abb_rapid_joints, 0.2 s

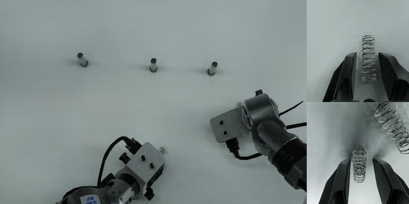R joints -58 -56 68 4 -21 23 68, 280 -222 12, 7 -20 -98, 93 36 0, 27. L joints -14 29 -45 -36 -46 58 40, 191 -13 10, 54 -44 -71, -63 -78 0, 27. Camera 111 -13 969, 20 1 -98, 5 -100 0
T_ROB_R: MoveAbsJ [-57.7,-56.4,68.0,4.2,-21.1,22.6,67.5], vmax, fine, tool0;
T_ROB_R: g_MoveTo 27.1;
T_ROB_L: MoveAbsJ [-14.4,28.9,-45.3,-35.6,-46.0,57.5,40.4], vmax, fine, tool0;
T_ROB_L: g_MoveTo 27.2;

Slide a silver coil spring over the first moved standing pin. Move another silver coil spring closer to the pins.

T_ROB_R: MoveAbsJ [-57.9,-55.8,68.7,4.5,-21.5,22.6,68.1], vmax, fine, tool0;
T_ROB_R: g_MoveTo 26.3;
T_ROB_L: MoveAbsJ [-14.5,29.0,-45.8,-35.3,-45.3,57.6,40.4], vmax, fine, tool0;
T_ROB_L: g_MoveTo 26.4;
